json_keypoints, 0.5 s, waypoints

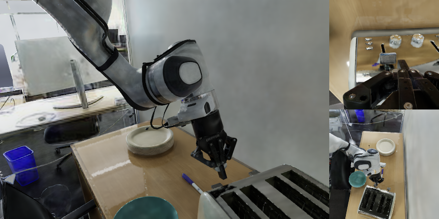R 646 -193 162, 2 -36 -93, 94 -31 14, 0. Camera 263 -455 525, 58 73 -36, 77 -64 -6
{"arm": {"points": [643.9, -150.4, 274.5, 636.4, -190.1, 161.0, 655.1, -196.3, 163.8]}}

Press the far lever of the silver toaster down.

{"arm": {"points": [706.2, -169.3, 289.1, 697.4, -205.6, 174.6, 716.7, -211.8, 176.9]}}
